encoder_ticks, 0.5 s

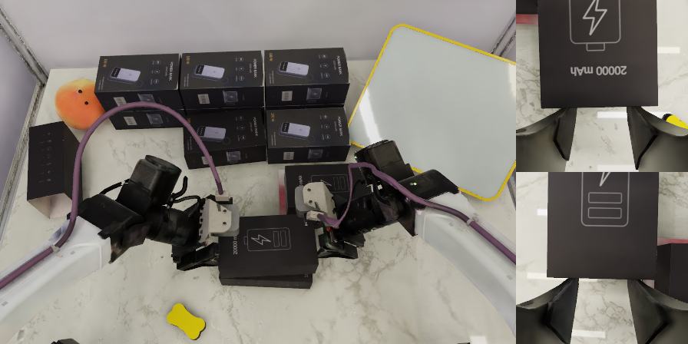R joints 21 85 58 -45 -46 -64, 233 -103 119, -7 75 -66, 100 8 -1, 50. L joints -29 79 50 -32 39 46, 220 81 114, 2 -74 -67, -100 -6 4, 51. Camera -14 -11 850, 46 2 -89, 1 -100 -2
2289,3013,2703,1532,1530,1316,50,1717,2947,2621,1684,2491,2575,51

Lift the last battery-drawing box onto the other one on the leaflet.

2160,3135,2918,1283,1455,1099,50,1672,3119,2879,1674,2500,2542,50
